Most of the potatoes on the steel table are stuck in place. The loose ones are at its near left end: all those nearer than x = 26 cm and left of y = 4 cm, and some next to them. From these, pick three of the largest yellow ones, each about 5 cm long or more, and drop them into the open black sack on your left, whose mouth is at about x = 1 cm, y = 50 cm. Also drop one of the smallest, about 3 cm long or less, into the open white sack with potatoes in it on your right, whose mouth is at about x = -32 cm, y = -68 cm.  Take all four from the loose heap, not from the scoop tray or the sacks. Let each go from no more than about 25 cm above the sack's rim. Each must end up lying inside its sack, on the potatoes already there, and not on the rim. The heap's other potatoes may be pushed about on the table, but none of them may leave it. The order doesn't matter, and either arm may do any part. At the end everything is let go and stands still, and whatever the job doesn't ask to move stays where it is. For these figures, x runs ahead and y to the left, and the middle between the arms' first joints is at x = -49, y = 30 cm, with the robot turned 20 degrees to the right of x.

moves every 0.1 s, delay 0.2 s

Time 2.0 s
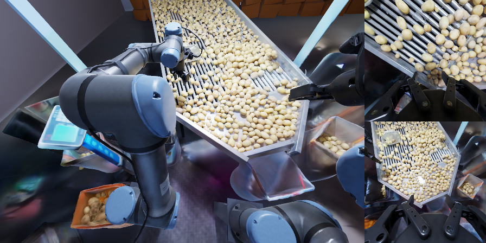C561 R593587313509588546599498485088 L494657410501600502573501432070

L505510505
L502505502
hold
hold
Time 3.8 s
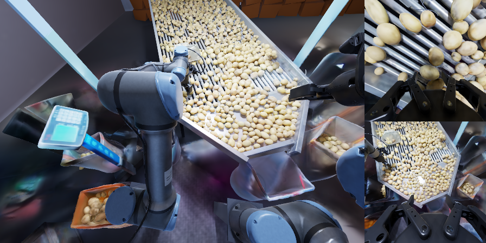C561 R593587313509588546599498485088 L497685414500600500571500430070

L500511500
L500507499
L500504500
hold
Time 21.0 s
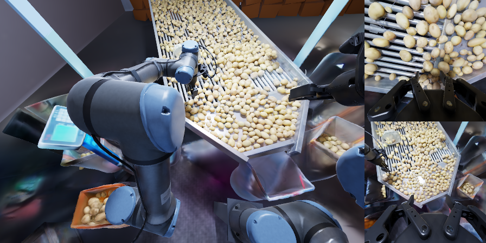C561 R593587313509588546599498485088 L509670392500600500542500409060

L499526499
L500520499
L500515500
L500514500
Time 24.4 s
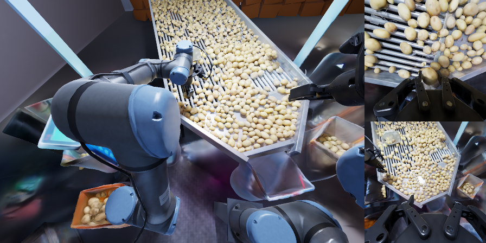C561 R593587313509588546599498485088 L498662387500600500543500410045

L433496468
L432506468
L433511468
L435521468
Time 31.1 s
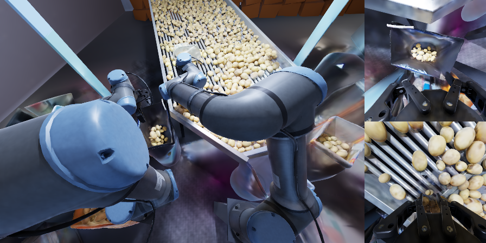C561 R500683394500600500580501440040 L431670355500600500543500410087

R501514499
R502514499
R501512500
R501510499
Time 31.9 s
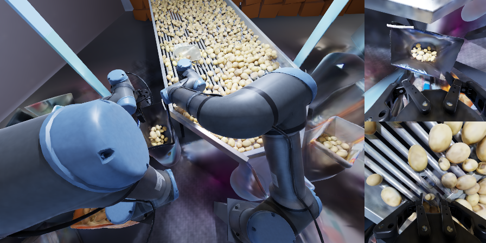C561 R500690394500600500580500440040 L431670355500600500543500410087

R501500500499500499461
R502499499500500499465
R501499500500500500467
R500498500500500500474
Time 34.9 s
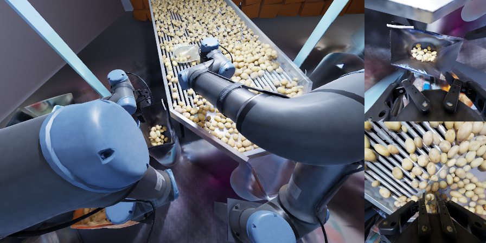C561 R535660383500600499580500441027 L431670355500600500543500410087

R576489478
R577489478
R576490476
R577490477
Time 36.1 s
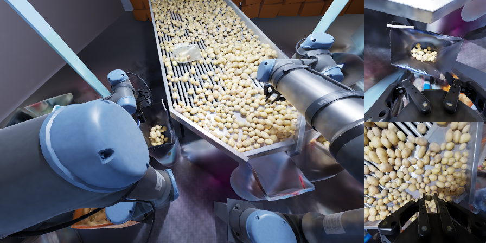C561 R621649357500600500580500441027 L431670355500600500543500410087

R578496478
R577497477
R577498477
R577499477
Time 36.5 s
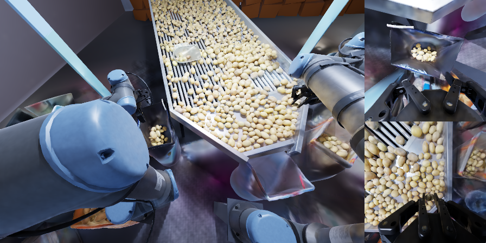C561 R649646348500600500580500441027 L431670355500600500543500410087

R578501478
R578503477
R578506477
R577508477
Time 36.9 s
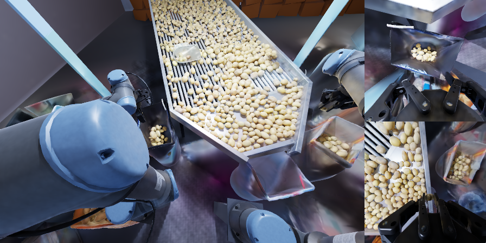C561 R678646340500600500580500441027 L431670355500600500543500410087

R577513478
R576517478
R573528478
R570535479
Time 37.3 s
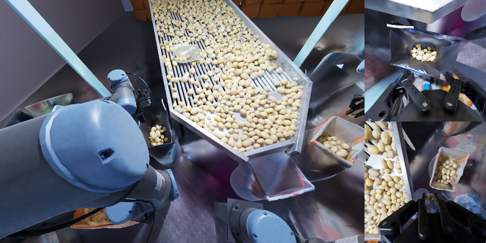C561 R707649331500600500580500441027 L431670355500600500543500410087

R560551482
R552560485
R534573490
R524578493
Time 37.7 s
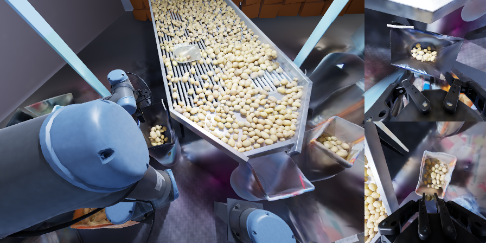C561 R729665324500600500580500441027 L431670355500600500543500410087

R511574497
R506566497
R501546499
R500533499
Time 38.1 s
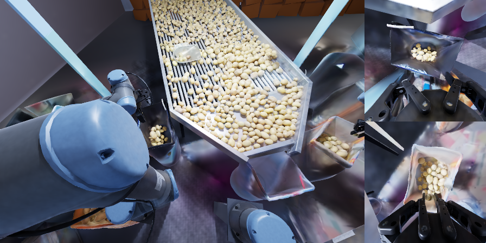C561 R736690322500600500580500441027 L431670355500600500543500410087

R500517500500500500520
R499512499500500500520
R499506499500500500520
R499505499500500501512
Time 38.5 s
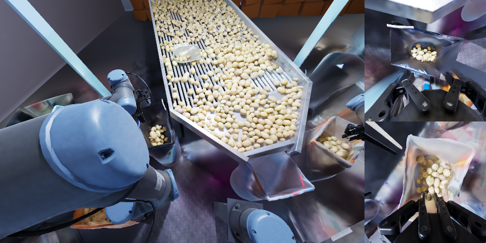C561 R736698322500600500580500441035 L431670355500600500543500410087

R500503500
R500503500
R500503500
R500503500
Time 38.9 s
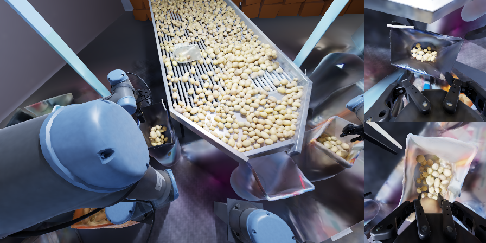C561 R736699322500600500580501441047 L431670355500600500543500410087

hold
hold
hold
hold
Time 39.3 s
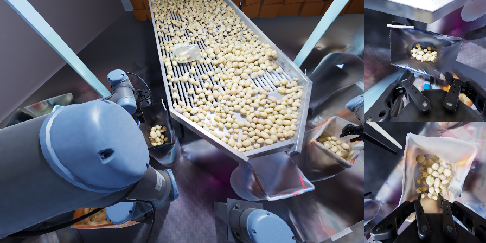C561 R736699322499600500580501441047 L431670355500600500543500410087

R500495500500500500540
R500489500500500500540
R500474500500500499540
R501460501500500499527
R501451501500500499515
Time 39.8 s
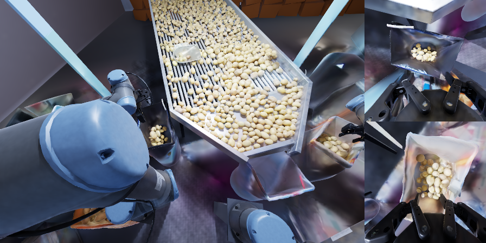C561 R736697322499600500580501441073 L431670355500600500543500410087

R500450502
R500451501
R500453501
R500464501
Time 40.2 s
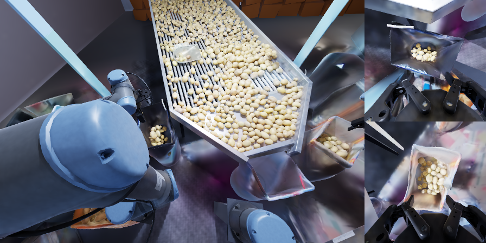C561 R736680322499600500580500440088 L431670355500600499543500410087

R500475501
R500487501
R500492501
R500496501
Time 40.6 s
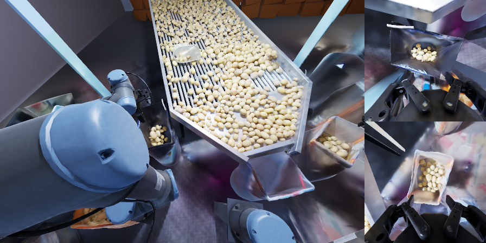C561 R736670322500600500580500440088 L431670355500600500543500410087

R500496501
R500497501
R500498500
hold
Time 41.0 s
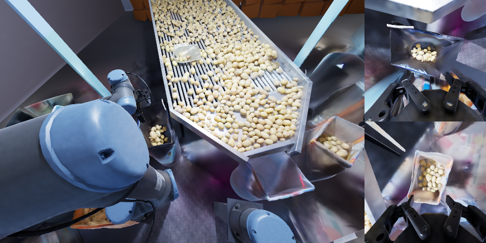C561 R736670322500600500580500441088 L431670355500600499543500410087

hold
hold
hold
hold
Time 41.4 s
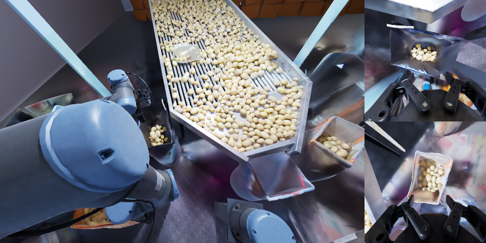C561 R736669322500600500580500441088 L431670355500600499543500410087

hold
hold
hold
hold
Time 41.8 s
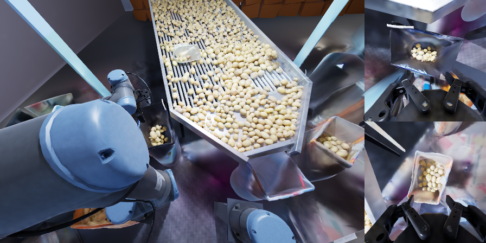C561 R736669322500600500580500441088 L431670355500600499543500410087

hold
hold
hold
hold
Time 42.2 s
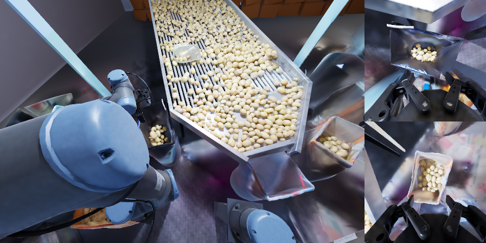C561 R736669322500600500580500441088 L431670355500600499543500410087

hold
hold
hold
hold
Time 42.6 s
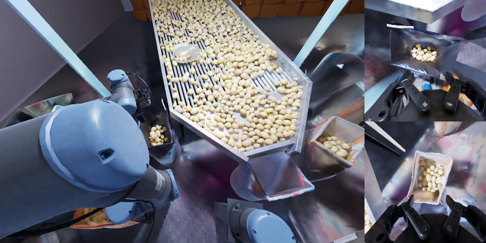C561 R736669322500600500580500441088 L431670355500600499543500410087

done
